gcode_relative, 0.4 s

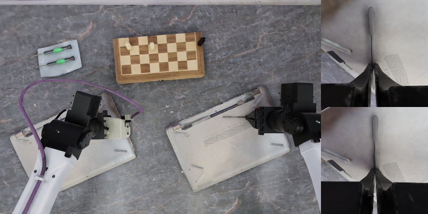R 400 -284 32, -1 -3 -100, -100 1 1, 3. L 384 229 36, 1 -2 -100, -100 -3 -1, 3. Camera 457 5 739, -3 0 -100, 0 -100 0

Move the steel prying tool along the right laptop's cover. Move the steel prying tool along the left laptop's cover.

T1 G91 G1 X-0.1 Y0.9 Z-0.3 A0.0 B0.0 C0.0 S0.0
T2 G91 G1 X0.5 Y-0.7 Z0.0 A0.1 B-0.3 C-0.3 S0.0
